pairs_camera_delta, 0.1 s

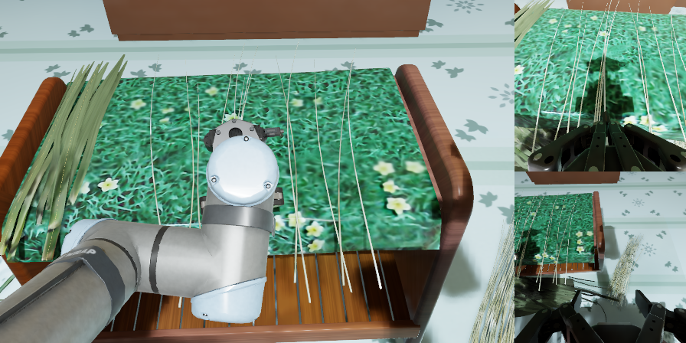R 342 27 549, 6 30 95, 100 1 -6, 88. L -26 59 828, -3 20 98, 99 -11 6, 2. Camera 662, -5 -72 -70

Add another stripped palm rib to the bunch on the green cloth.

L: position x=-1 y=-3 z=-1 rotation rx=+0.1 ry=+0.0 rz=+0.0 grip=-2
